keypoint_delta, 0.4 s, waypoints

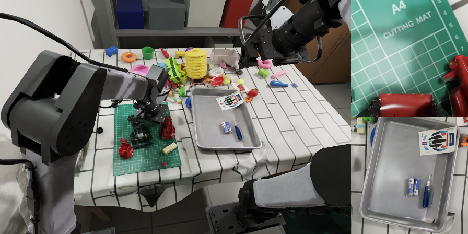R 229 256 401, -8 88 48, 98 -1 19, 94. L -38 555 447, 11 93 34, 95 0 -30, 38. Camera 578, 6 77 64, 100 -7 0

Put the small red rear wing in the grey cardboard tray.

L407426492493495513514496507
